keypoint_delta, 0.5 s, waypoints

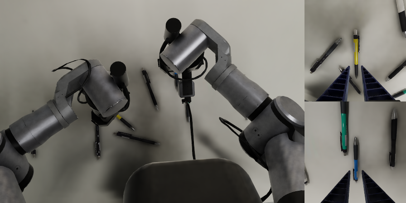R 73 1093 340, -1 100 6, -99 0 -13, 27. L -108 1092 197, -1 100 0, 64 1 77, 26. Camera 1138, 0 98 21, 100 0 0

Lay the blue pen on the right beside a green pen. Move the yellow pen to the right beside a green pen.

R499529501505500500496500499 L501530500505500503499501496
